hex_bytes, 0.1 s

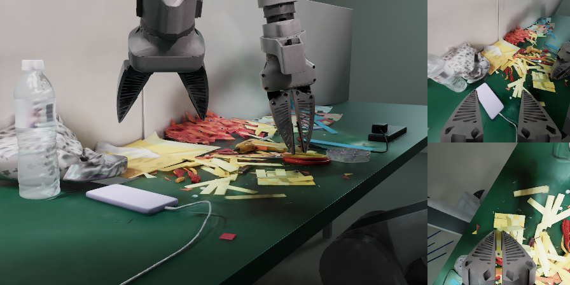R 162 175 916, 17 99 2, -99 17 -1, 15. L -83 92 762, -12 76 63, 98 0 19, 119. Camera 239, 0 18 98, 100 0 0

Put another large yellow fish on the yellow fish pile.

8378218737F07F47FAFFF80080080080080080002E
